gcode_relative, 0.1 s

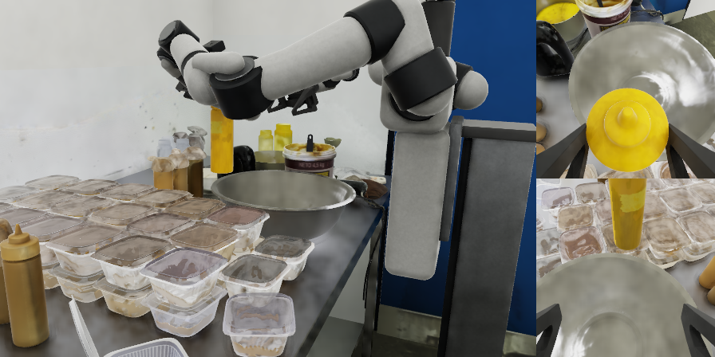R 388 -277 331, 31 82 -48, 93 -36 -1, 89. L 473 -75 367, -27 -74 -62, -94 35 -1, 54. Camera -99 957 486, 38 -89 -25, -92 -40 2

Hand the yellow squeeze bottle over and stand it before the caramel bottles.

T1 G91 G1 X-1.2 Y-2.7 Z1.9 A0.0 B0.0 C0.0 S89.9
T2 G91 G1 X4.2 Y25.6 Z0.6 A0.3 B0.5 C2.1 S13.1
